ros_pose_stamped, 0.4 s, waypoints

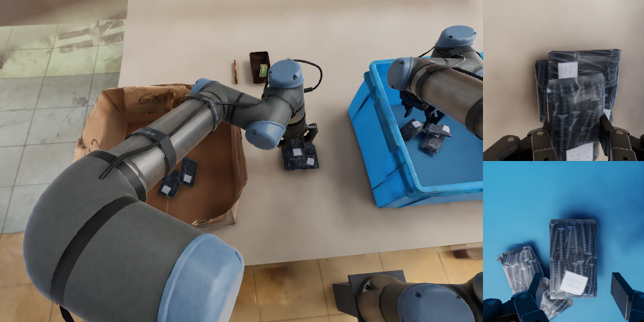R 544 -603 74, -22 -20 -95, 86 42 -29, 65. L 464 -159 98, -12 -25 -96, 0 -97 25, 41. Camera 119 55 835, 39 -5 -92, -9 -100 2
right_pose: {position: {x: 0.5437, y: -0.6033, z: 0.0739}, orientation: {x: -0.516, y: -0.843, z: 0.146, w: 0.041}}
right_gripper: {position: 0.0654}
left_pose: {position: {x: 0.4644, y: -0.1590, z: 0.0979}, orientation: {x: 0.990, y: -0.007, z: -0.058, w: 0.128}}
left_gripper: {position: 0.0412}

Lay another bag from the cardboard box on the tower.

right_pose: {position: {x: 0.5397, y: -0.6029, z: 0.0619}, orientation: {x: -0.516, y: -0.843, z: 0.147, w: 0.041}}
right_gripper: {position: 0.0653}
left_pose: {position: {x: 0.4644, y: -0.1590, z: 0.0959}, orientation: {x: 0.990, y: -0.006, z: -0.059, w: 0.127}}
left_gripper: {position: 0.0020}
